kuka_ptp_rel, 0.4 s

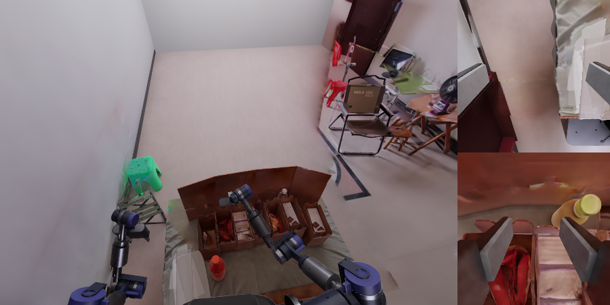R joints 143 -99 -100 -64 -7 92 23, 623 -59 265, 45 3 -89, 9 -100 1, 42. L joints 59 81 -91 -108 -13 139 -19, 417 477 284, 1 1 -100, -3 -100 -1, 90. Camera -60 -16 1464, 69 -4 -73, -8 -100 -2

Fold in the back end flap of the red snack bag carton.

R: PTP_REL {A1 1.11, A2 1.45, A3 -2.50, A4 3.83, A5 2.47, A6 -3.01, A7 1.91}
R: GRIP(40.4)
